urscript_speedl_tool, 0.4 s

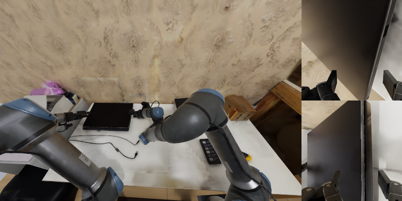R -197 691 534, -77 53 36, 59 81 6, 59. L -587 688 550, 62 54 58, -71 70 10, 70. Camera 753, -3 70 72, 100 4 0

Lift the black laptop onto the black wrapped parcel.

speedl(in_tool([-0.001, 0.003, 0.052, 0.01, -0.03, 0.00]), a=5) # right
rq_move(84) # right
speedl(in_tool([-0.001, 0.000, 0.053, 0.00, 0.00, 0.00]), a=5) # left
rq_move(52) # left
